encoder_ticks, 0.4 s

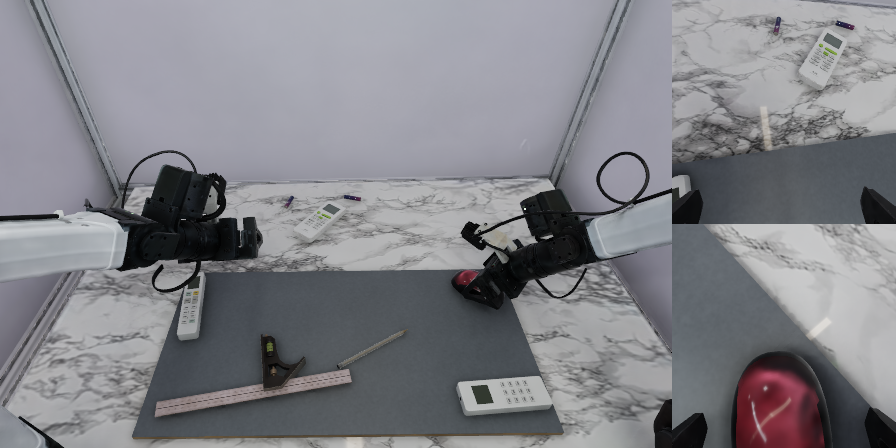R joints 14 100 46 -3 -22 -28, 358 -251 38, 41 48 -78, 74 -67 -2, 95. L joints -29 87 53 -8 -5 -22, 375 207 143, 69 -28 -67, -18 -96 22, 94. Camera -186 36 656, 76 -2 -65, -3 -100 -1
2205,3183,2569,2010,1798,1730,95,1722,3040,2646,1957,1994,1795,94

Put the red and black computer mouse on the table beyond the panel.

2215,3184,2548,2036,1819,1742,95,1722,3040,2646,1957,1994,1795,95
